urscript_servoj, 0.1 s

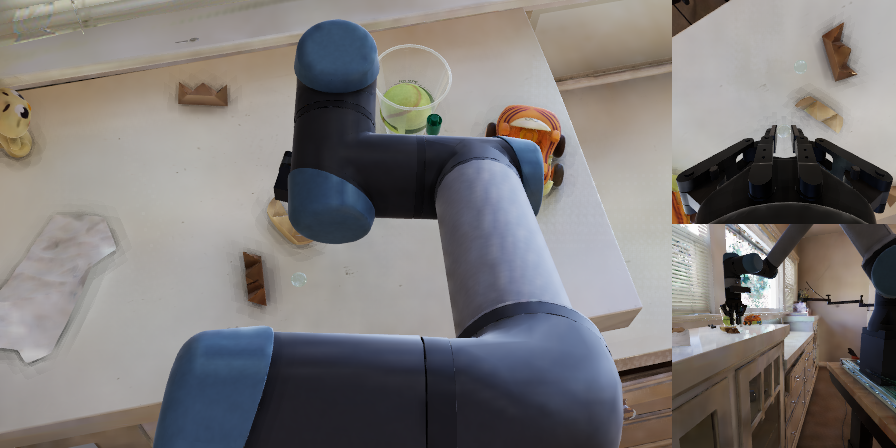R joints -214 -57 96 -129 -90 193, 604 -245 41, 0 0 -100, 72 69 0, 19. Camera 162 25 1004, 39 -24 -89, -52 -86 0
servoj([-3.7325, -0.9903, 1.6710, -2.2543, -1.5695, 3.3615])
rq_move(199)

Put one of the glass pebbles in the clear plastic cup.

servoj([-3.7366, -0.9886, 1.6475, -2.2325, -1.5694, 3.3312])
rq_move(255)
